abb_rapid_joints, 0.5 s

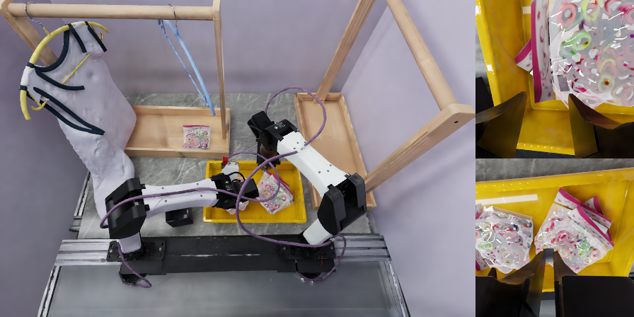R joints 30 93 81 -66 9 34, 268 -154 143, 25 -2 -97, -8 -100 0, 10. L joints -72 106 79 -58 -29 -65, 167 2 76, 49 10 -87, -5 -99 -14, 49. Camera -123 -39 936, 47 -2 -88, -1 -100 1
T_ROB_R: MoveAbsJ [30.1,93.1,80.7,-66.2,8.8,34.5], vmax, fine, tool0;
T_ROB_R: g_MoveTo 10.3;
T_ROB_L: MoveAbsJ [-71.6,105.8,78.5,-58.5,-29.3,-64.6], vmax, fine, tool0;
T_ROB_L: g_MoveTo 49.4;

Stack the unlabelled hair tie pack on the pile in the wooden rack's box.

T_ROB_R: g_MoveTo 0.4;
T_ROB_L: MoveAbsJ [-71.7,108.5,78.9,-59.0,-29.1,-64.7], vmax, fine, tool0;
T_ROB_L: g_MoveTo 49.5;
